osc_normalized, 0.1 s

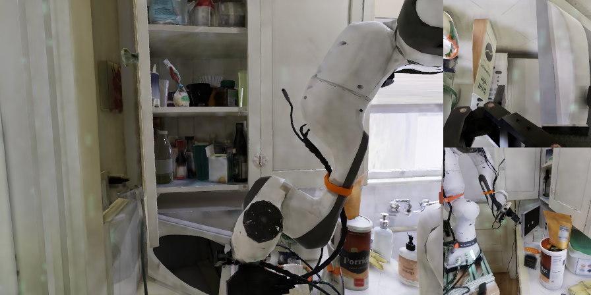R 446 78 184, 65 -34 -68, 45 89 -2, 88. Camera -64 460 576, 84 -54 -8, -54 -84 -1

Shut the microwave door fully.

[0.044, -0.075, -0.001, 0.003, 0.005, -0.002, -0.99]
